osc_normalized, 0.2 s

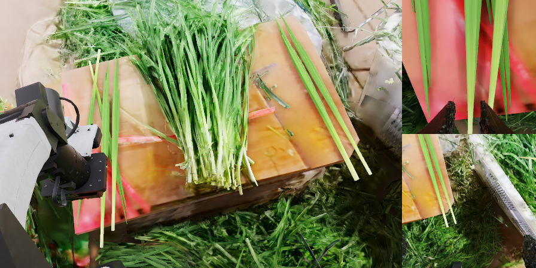R 270 -248 309, 46 2 -89, 3 -100 0, 94. L 186 290 48, -1 -1 -100, 13 -99 1, 23. Camera -7 16 688, 43 12 -89, 5 -99 -10

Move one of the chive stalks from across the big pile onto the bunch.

[0.000, 0.000, 0.000, 0.000, 0.000, 0.000, -1.00, -0.005, -0.004, -0.057, 0.000, 0.000, 0.000, 0.52]
